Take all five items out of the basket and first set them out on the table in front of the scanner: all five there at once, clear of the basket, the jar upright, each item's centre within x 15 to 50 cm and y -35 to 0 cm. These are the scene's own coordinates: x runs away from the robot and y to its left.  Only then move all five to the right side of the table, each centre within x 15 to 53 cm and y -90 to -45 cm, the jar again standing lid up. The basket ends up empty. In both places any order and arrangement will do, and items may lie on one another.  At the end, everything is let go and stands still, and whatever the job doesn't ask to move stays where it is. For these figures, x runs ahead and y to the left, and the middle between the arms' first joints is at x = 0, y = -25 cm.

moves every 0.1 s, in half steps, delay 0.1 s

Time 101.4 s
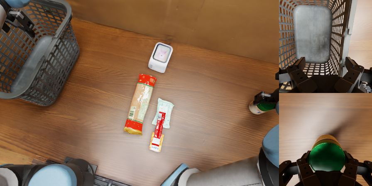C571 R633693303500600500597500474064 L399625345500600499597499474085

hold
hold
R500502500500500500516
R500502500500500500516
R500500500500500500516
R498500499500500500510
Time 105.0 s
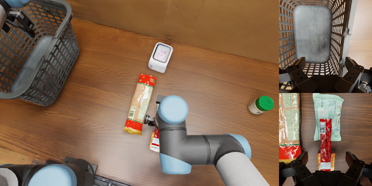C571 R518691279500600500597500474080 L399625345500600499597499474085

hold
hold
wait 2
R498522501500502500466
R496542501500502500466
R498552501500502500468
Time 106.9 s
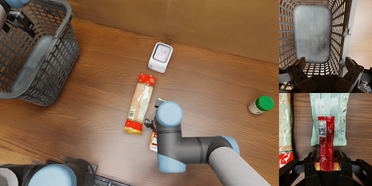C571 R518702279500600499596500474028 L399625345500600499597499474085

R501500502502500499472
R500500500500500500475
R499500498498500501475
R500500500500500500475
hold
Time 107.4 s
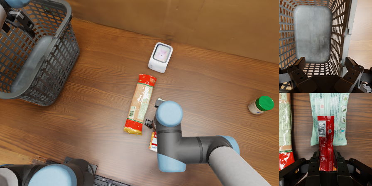C571 R518702279500600499596500474025 L399625345500600499597499474085

hold
hold
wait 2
R500476500
R500452500
R528428511
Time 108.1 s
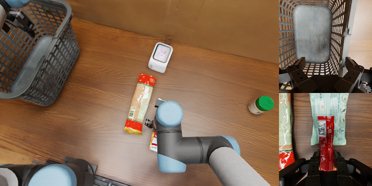C571 R518699278500600500596500474025 L399625345500600499597499474085

R556422522
R597438536
R617460540
R633482544
R633488546
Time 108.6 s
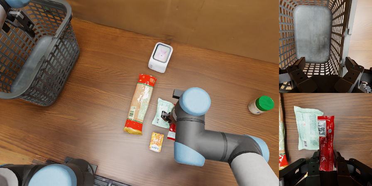C571 R539687285500600500596500474025 L399625345500600499597499474085

R635496546
R635498546
R634498544
R633498546
R633500544
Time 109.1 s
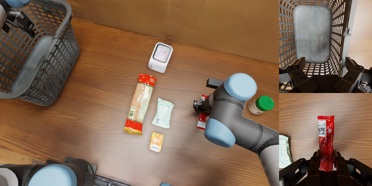C571 R566687294500600500596500474025 L399625345500600499597499474085

R635502546500498500490
R633512544
R633522544
R607542535
R587554528
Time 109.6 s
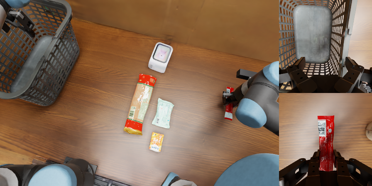C571 R599691305500600500597500474025 L399625345500600499597499474085

R548560516
R527556509
R507546502
R504540501
R500530500
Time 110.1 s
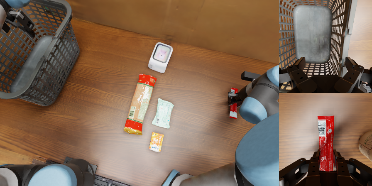C571 R605702307500600500597500474025 L399625345500600499597499474085

R499524498
R499514498
R499508498
hold
hold
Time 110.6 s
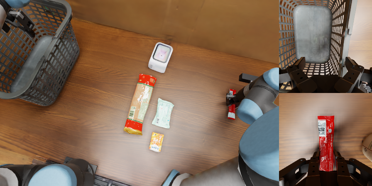C571 R605705307500600500597500474025 L399625345500600499597499474085

hold
R499500498500500500540
R499500498500500500540
R500500500500500500540
R500498500500500500540
R498476501500500500537
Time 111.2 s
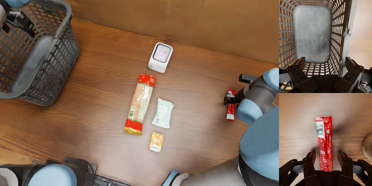C571 R605706307500600500597500474061 L399625345500600499597499474085

R494454500500500500524
R451446497500500500511
R411454491
R374468487
R365478485
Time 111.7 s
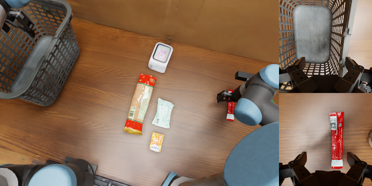C571 R592697305500600499597500474085 L399625345500600499597499474085

R359488485
R359492485
R358494483
R358496483
R358496483
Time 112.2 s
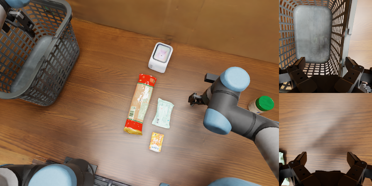C571 R559696302500600499597500474085 L399625345500600499597499474085

R359498485
R372498486
R386498486
R412498489
R429498492
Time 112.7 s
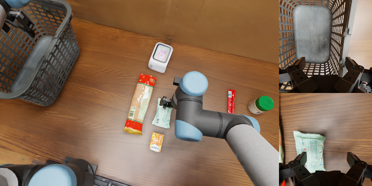C571 R533696298500600499597500474085 L399625345500600499597499474085

R451498495
R460498497
R477498500
R490498501
hold
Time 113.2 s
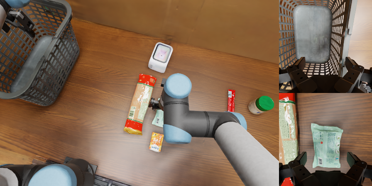C571 R524696297500600499597500474085 L399625345500600499597499474085

hold
R500520500
R502542499
R501552498
R501546498
R499534498
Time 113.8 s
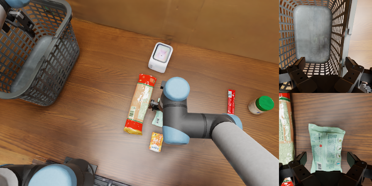C571 R524703297500600500597500474085 L399625345500600499597499474085

R499530498
R499516498
R499508498
hold
hold
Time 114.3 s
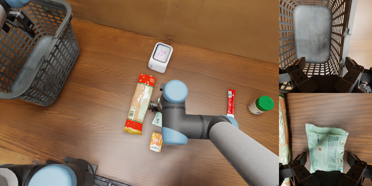C571 R524707297500600500597500474085 L399625345500600499597499474085

R500500500500500500460
R500502500500500500460
R500502500500500500460
R499500498500500500460
R501498498500500500460
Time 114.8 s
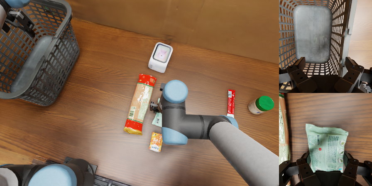C571 R524706297500600500597500474064 L399625345500600499597499474085

R499500498500500500460
R499498498500500500460
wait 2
R500474500
R500450500
R534424495
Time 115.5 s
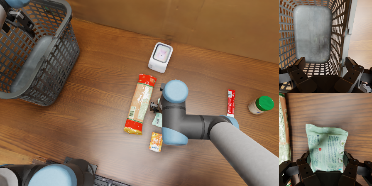C571 R524703297500600499597500474064 L399625345500600499597499474085

R567418488
R612436477
R631462472
R645486468
R643492469
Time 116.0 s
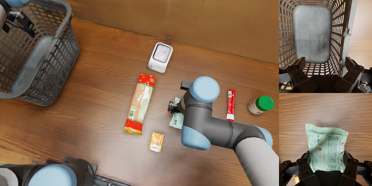C571 R548691292500600500597500474064 L399625345500600499597499474085

R644498466
R644498466
R644498466
R644498466
R644498466
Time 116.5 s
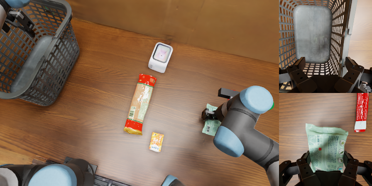C571 R578691285500600500597500474064 L399625345500600499597499474085

R645498468
R645502468
R647508468
R633522472
R620532475
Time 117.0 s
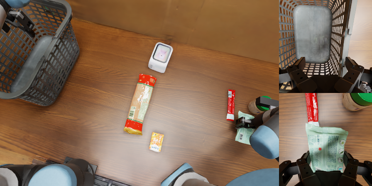C571 R613692276500600500597500474064 L399625345500600499597499474085

R581544484
R554548491
R522546498
R512540499
R504530499
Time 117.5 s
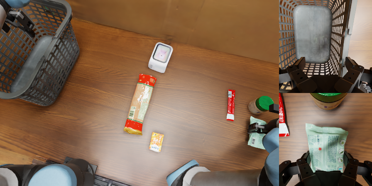C571 R625702274500600500597500474064 L399625345500600499597499474085

R502526499
R500514500
R500508500
hold
hold
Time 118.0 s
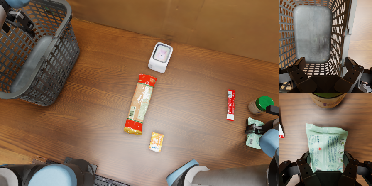C571 R625706274500600500597500474064 L399625345500600499597499474085

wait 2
R500500500500500500518
R500500500500500500518
R500500500500500500518
R500498500500500500512
R498476499
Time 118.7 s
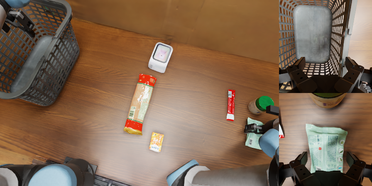C571 R625706274500600500597500474082 L399625345500600499597499474085

R496452499
R456440506
R414444513
R374462518
R364476517
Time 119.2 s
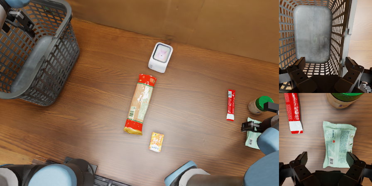C571 R612695275499600500597500474082 L399625345500600499597499474085

R356492513
R356494511
R355498503
R354496497
R355498486
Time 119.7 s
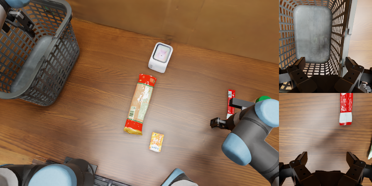C571 R581695277500600500597500474082 L399625345500600499597499474085

R356498482
R356498475
R356498473
R357498469
R358498467
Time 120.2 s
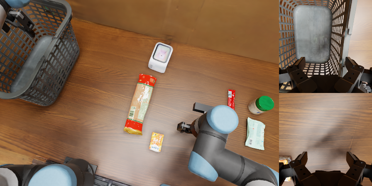C571 R548694273500600500597500474082 L399625345500600499597499474085

R371498467
R384500472
R411500479
R429498484
R450496491
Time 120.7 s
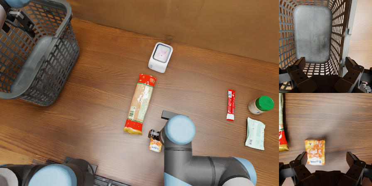C571 R520695265500600499597500474082 L399625345500600499597499474085

R459498493
R479498498
R492498502
R501496504
R501496504
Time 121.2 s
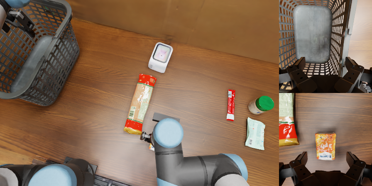C571 R515695264500600500597500474082 L399625345500600499597499474085

R501496504
R499498504
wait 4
R498520501500500500484
R498542501500498500484
R498554499500498500485
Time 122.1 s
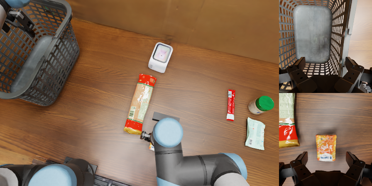C571 R515696265500600500597500474074 L399625345500600499597499474085

R499548498
R499536496
R499530496
R498518494
R500510494
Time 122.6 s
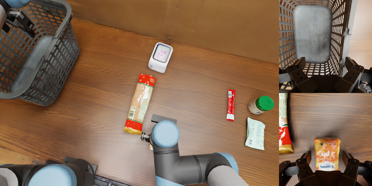C571 R514705266500600501597500475066 L399625345500600499597499474085

R500504494
R500502494
R500502494
R500502494
hold
hold
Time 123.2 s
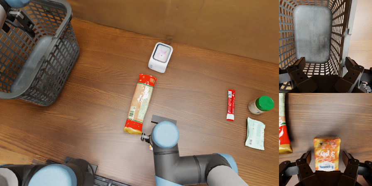C571 R514705265500600500597500475066 L399625345500600499597499474085

hold
R500502500500500500460
R500502500500500500460
R500500500500500500460
R500500500500500500460
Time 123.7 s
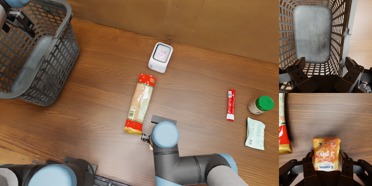C571 R514705265500600500597500475041 L399625345500600499597499474085

R498498499500500500460
R498500499500502500460
R500500500500500500460
R500500500500500500460
hold
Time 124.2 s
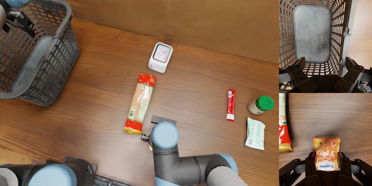C571 R514705265500600500597500475040 L399625345500600499597499474085

R500488500
R500490500
R501492502
hold
hold
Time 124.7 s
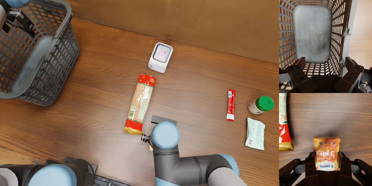C571 R514704264500600500597500475040 L399625345500600499597499474085

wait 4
R501472502
R501446502
R535424515
R570422528
R612442544
R628464552
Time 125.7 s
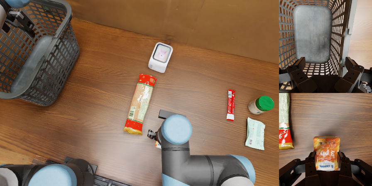C571 R523691267500600500597500475040 L399625345500600499597499474085

R640488555
R640492555
R640498550
R644500547
R646500539
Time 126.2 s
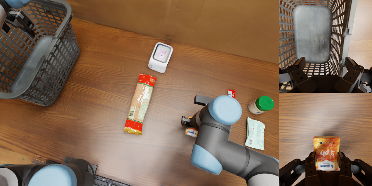C571 R558688280500600500597500475040 L399625345500600499597499474085

R647500530
R646500503
R646502480
R623520458
R602540449500502500490
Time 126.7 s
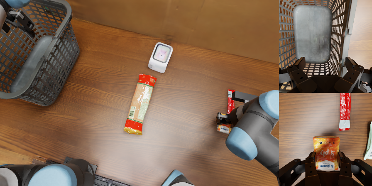C571 R588688281500600500597500475040 L399625345500600499597499474085

R558560461
R530566479
R505560495
R499548498
R498534499
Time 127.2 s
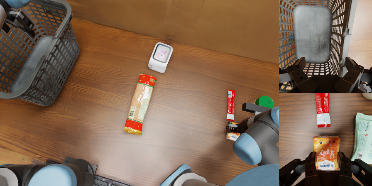C571 R599701275500600501597500474040 L399625345500600499597499474085

R496528499
R497518497
R495510497
R497504497
R496502499
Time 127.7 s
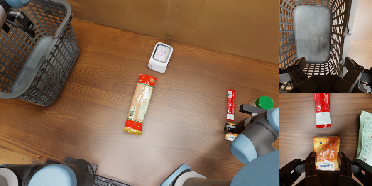C571 R599704275500600500597500474040 L399625345500600499597499474085

R496502499
R496502499
hold
hold
R500500500500500500540
R500500500500500500540
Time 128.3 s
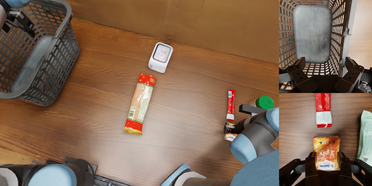C571 R599705275500600500597500474040 L399625345500600499597499474085

R500500500500500500540
R500500500500500500537
R498478501500500500524
R494456502500500500511
R456444514
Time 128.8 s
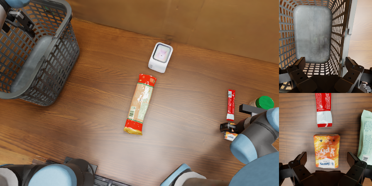C571 R598701275500600500597500474085 L399625345500600499597499474085

R421450528
R385466542
R375478545
R368490547
R370492546
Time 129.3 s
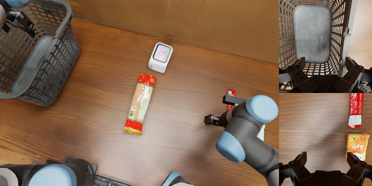C571 R573695283500600500597500474085 L399625345500600499597499474085

R370496546
R370496546
R368498547
R368496549
R368496547
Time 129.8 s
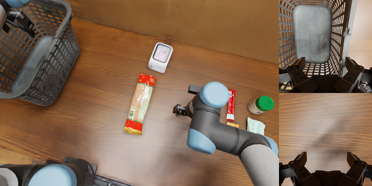C571 R542695293500600500597500474085 L399625345500600499597499474085

R368496547
R366498547
R366500547
R381500543
R394500537
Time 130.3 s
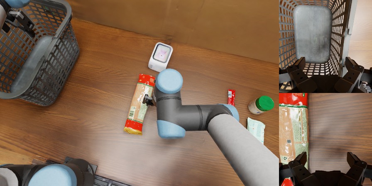C571 R512695303500600500597500474085 L399625345500600499597499474085

R421500530
R434500524
R457504518
R464506514
R484504509
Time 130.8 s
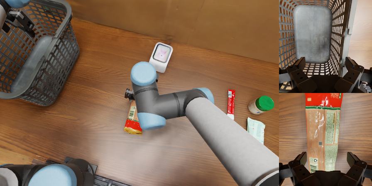C571 R498696307500600500597500474085 L399625345500600499597499474085

R491500507
R499498504
R499498504
R501496504
R501496504
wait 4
R499518504500502500500
R498536507498504501500
R498546507
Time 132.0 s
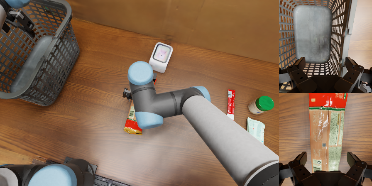C571 R497697308500600500596500474085 L399625345500600499597499474085

R499540502
R500534500
R501530496
R501524496
R501520496
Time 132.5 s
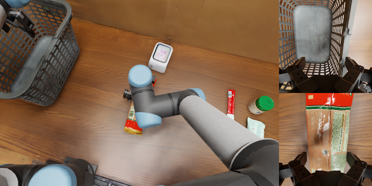C571 R496705309500600500596500473085 L399625345500600499597499474085

R501514496
R501510496
R500506494
R500506494
R501504496
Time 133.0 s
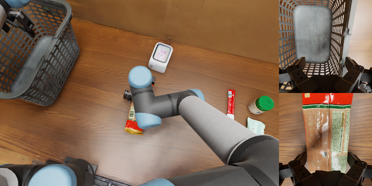C571 R497707309500600500596500473085 L399625345500600499597499474085

hold
hold
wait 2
R500500500500502500460
R500500500500502500460
R500500500500500500460
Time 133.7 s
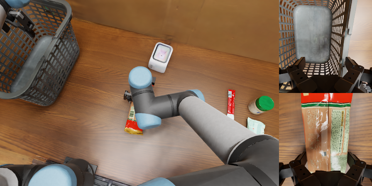C571 R497707309500600499596500472076 L399625345500600499597499474085

R502496499500500500460
R500498500500500500460
R500496500500500500460
hold
hold
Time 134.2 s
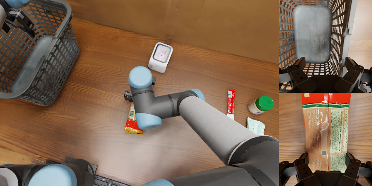C571 R497707309500600499596500472070 L399625345500600499597499474085

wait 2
R500474500
R500448500
R530424496
R559418490
R597436482
R614460477
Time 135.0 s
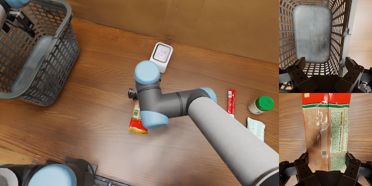C571 R506693306500600499596500472070 L399625345500600499597499474085

R626482476
R627488473502498499490
R627494473
R627496473
R627498473
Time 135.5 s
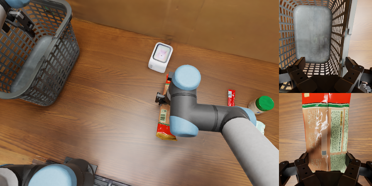C571 R535691300500600499596500473070 L399625345500600499597499474085

R629498471
R629502471502498499490
R627506473
R618520476
R608530478
